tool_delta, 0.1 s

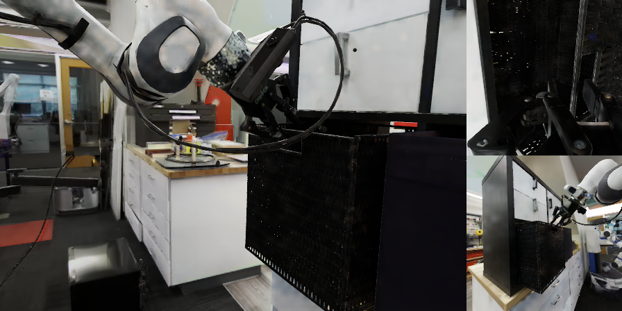R 114 38 627, 70 62 36, -54 79 -29, 34. Camera 395, 0 15 99, 100 -3 0

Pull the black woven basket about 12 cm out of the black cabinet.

R500501494500500501499
